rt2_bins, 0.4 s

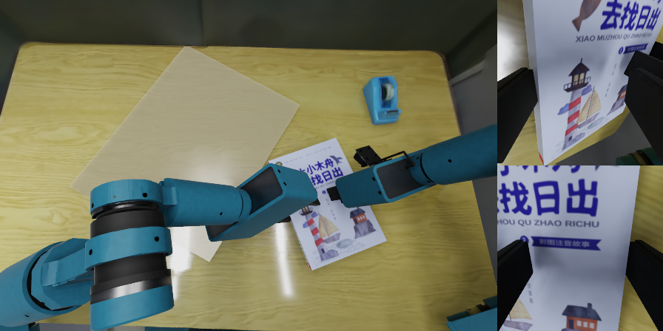R 370 -255 55, 2 22 -97, 35 -91 -20, 60. L 332 -159 63, 8 -64 -76, 40 -68 61, 57. Camera 281 -75 508, 27 1 -96, 2 -100 0

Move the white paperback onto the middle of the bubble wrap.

0 136 149 128 133 131 128 44 137 146 128 135 131 127 60
